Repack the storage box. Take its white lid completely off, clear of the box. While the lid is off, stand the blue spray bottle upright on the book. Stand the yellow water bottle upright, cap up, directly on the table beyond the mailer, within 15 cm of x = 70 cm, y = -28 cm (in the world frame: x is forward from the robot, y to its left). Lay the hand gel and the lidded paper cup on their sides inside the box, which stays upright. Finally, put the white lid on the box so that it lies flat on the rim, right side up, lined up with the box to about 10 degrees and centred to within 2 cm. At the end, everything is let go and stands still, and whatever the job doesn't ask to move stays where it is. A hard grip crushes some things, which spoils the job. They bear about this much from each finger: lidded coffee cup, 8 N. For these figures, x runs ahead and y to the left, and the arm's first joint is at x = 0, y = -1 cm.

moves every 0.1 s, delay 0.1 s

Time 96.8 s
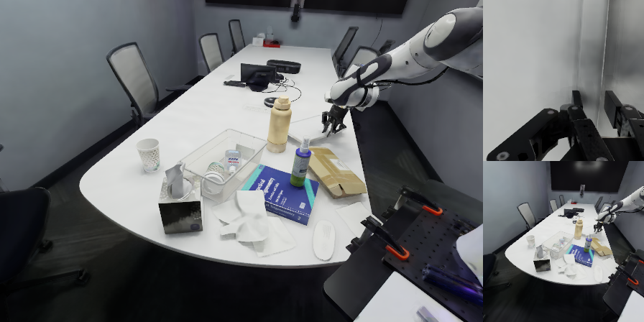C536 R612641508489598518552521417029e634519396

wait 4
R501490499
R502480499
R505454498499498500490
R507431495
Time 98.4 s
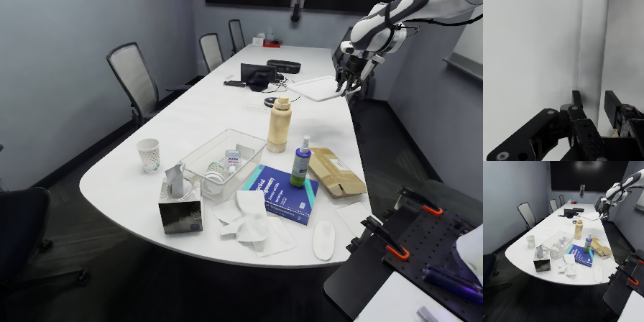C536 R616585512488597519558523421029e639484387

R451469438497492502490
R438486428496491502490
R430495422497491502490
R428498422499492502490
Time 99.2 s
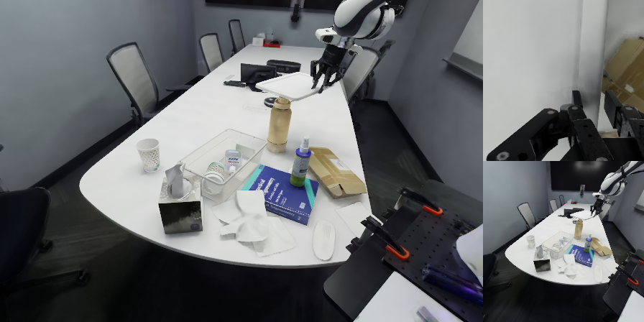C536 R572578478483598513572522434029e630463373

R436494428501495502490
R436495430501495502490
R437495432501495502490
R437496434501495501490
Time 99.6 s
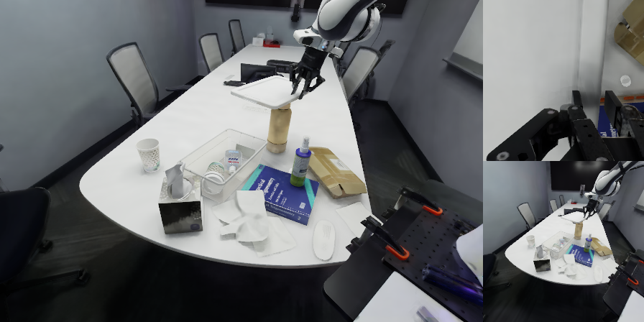C536 R548578458480597511578523442029e623458367

R439497437501495501490
R440499439501495501490
R449509447502496501490
R457518454502497500490
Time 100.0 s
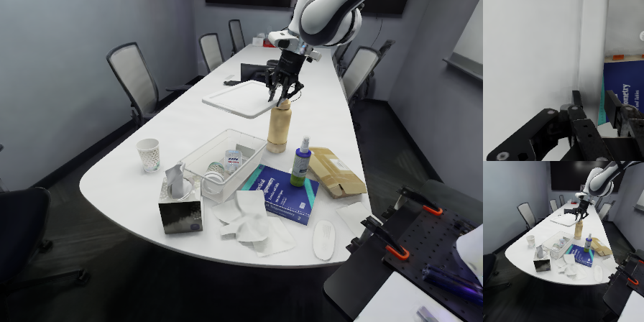C536 R526578438477597509582524448029e615457364

R471534466
R480547475502500500490
R489561484
R494570489
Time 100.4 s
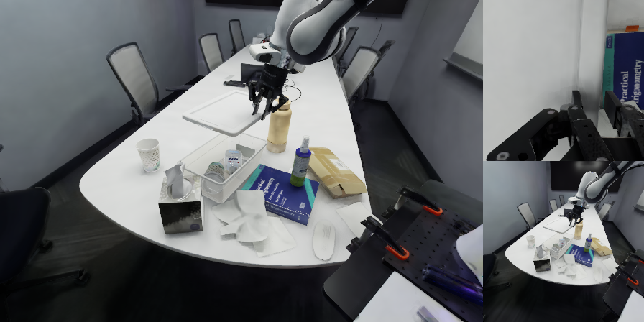C536 R516588427478597509584524452029e608460366

R496571491
R496570492
R496556495
R495544499
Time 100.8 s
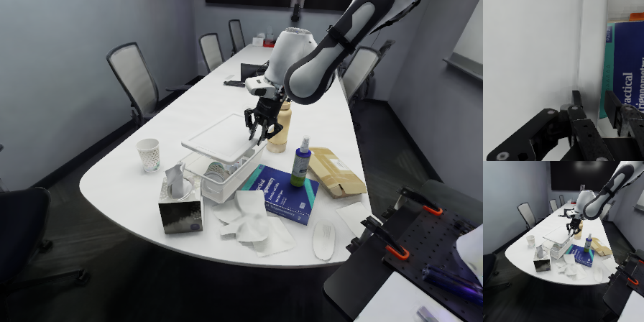C536 R515610422478597508584524452029e601469371

R495531502502502501490
R496523504502502501490
R497516504502502501490
R498513504502503501490
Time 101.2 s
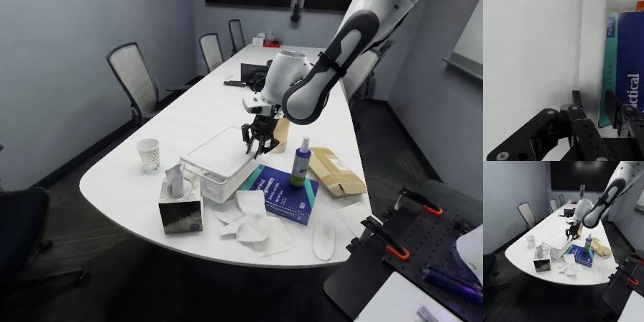C536 R513618420477597508584524452029e597475374

R498509501502503501490
R497506499502502500490
R497503497
R497501497
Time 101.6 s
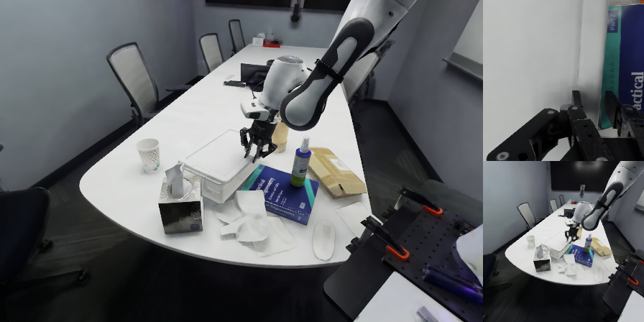C536 R512621419477597508584524451029e594477374

R498501497
R498502498502502500490
R500503500503502500490
R501504503504502499490
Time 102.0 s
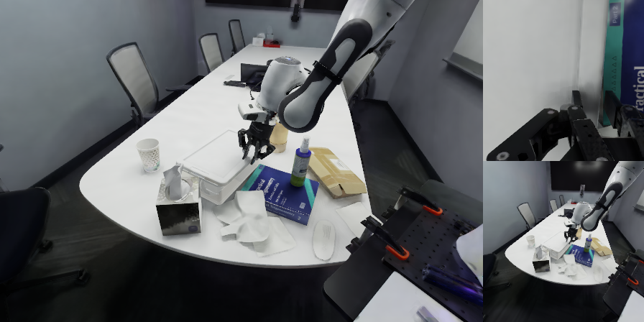C536 R511621417478597509584524451029e593477373

R500504505504502499490
R498503507503502500490
R497502508502501499490
R498502509500501498490
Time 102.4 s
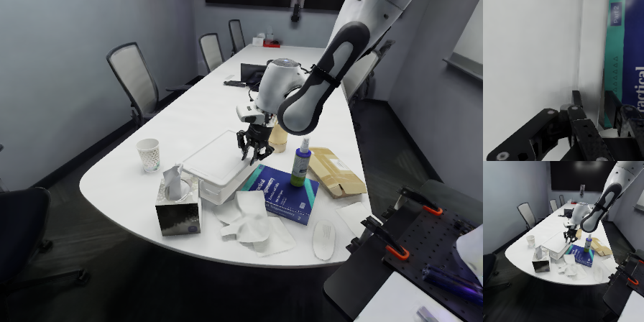C536 R510622418479597511584524451029e591478372

R500502508499501497490
R502502506498501495490
R502501505499501496490
R503500504
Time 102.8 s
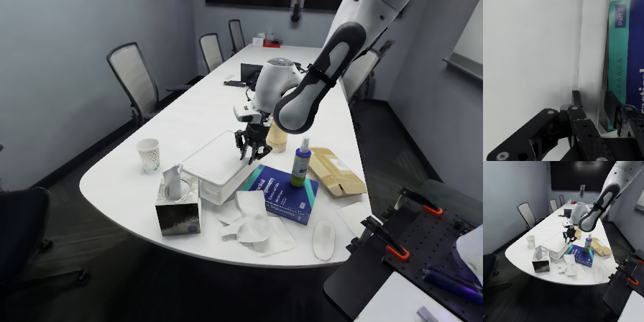C536 R509622419481598510584522451029e590479372

R504501503499501498519
R505502503499501499519
R505502502499501499519
R504502502499501499511
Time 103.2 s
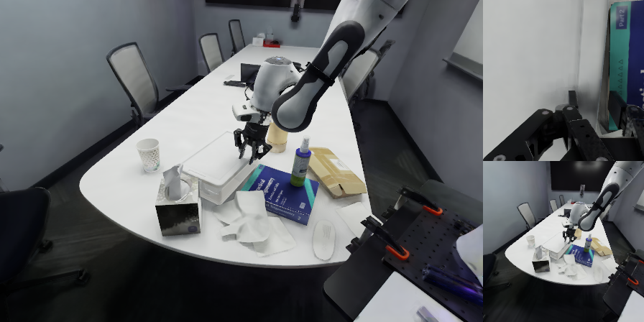C536 R509622419482598510585521451046e590479372

R503502501
R502501500
hold
hold
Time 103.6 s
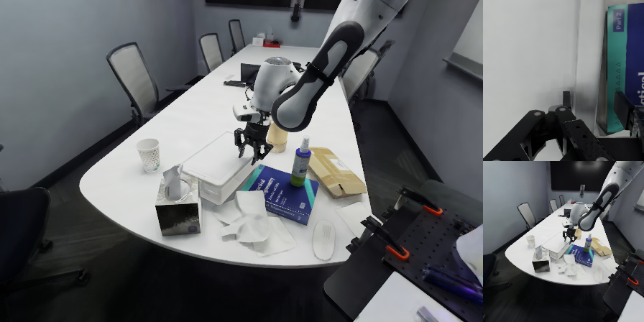C536 R509622420483598510584520450048e590479372

hold
hold
hold
hold
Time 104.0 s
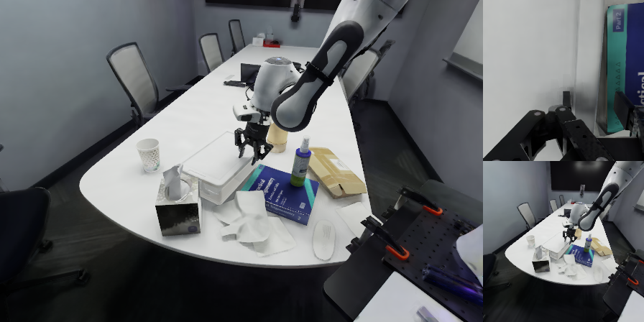C536 R510622420482598509584520450048e590479372

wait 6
R500493500
R500487500
R502470503
R505455506
R514445519
R523442529
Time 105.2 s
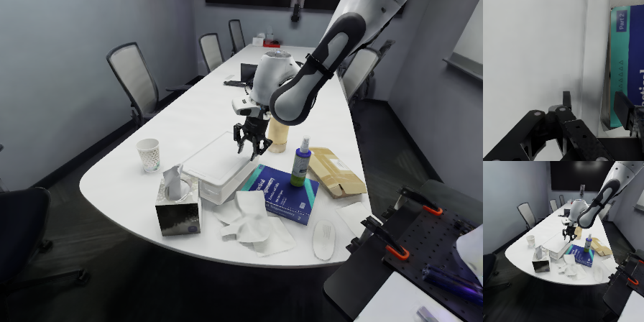C536 R509615422482598509584520450048e594475371

R528449531
R527458528
R521471518
R514480509
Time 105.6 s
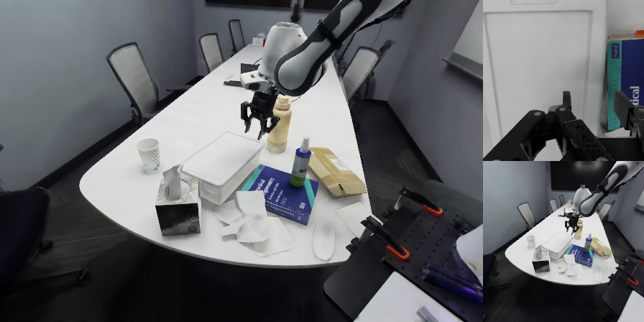C536 R516601433482598510584520450048e601469371

R508488501
R504492498
R503494497
R504494497
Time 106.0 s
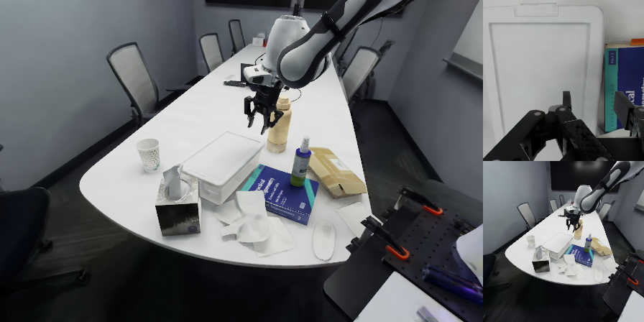C536 R516600434482598509584520450048e603468371

R504495498
R504495498
R504495498
R503495499
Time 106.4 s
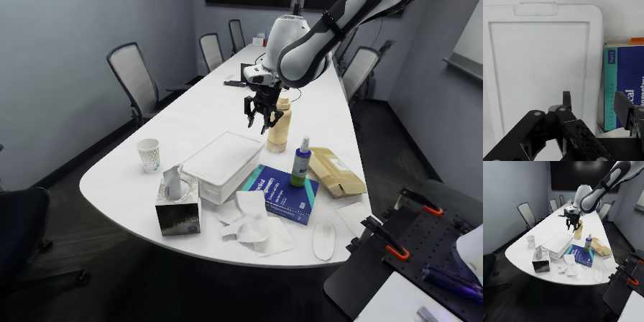C536 R517599434482598509584520450048e603467371

R502497499
hold
hold
hold
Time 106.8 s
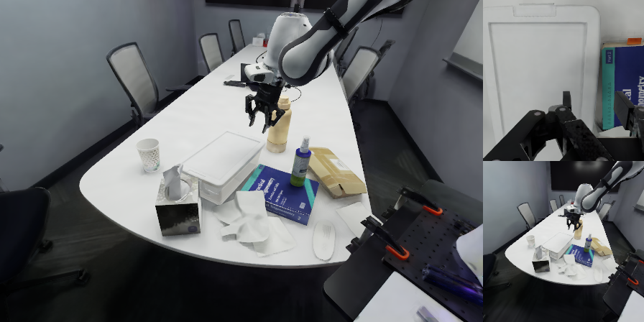C536 R518598433483598510584520450048e604466370

hold
hold
hold
hold
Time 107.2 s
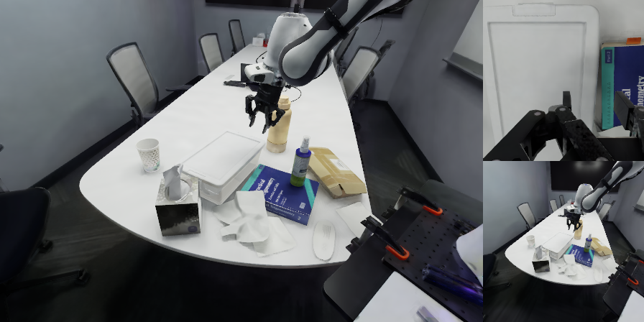C536 R518598433483598509585520450048e604466370

hold
hold
hold
hold
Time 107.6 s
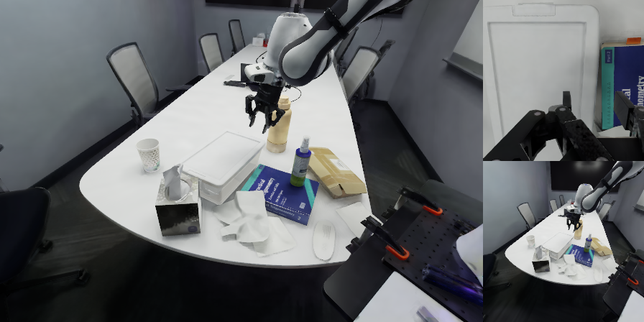C536 R518598433483598509585520450048e604466370

hold
hold
hold
hold
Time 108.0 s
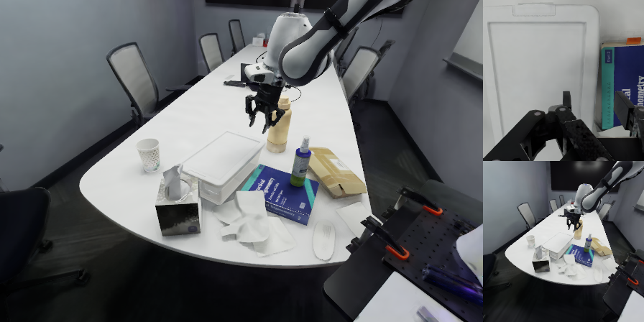C536 R518598433483598509585520450048e604466370

done
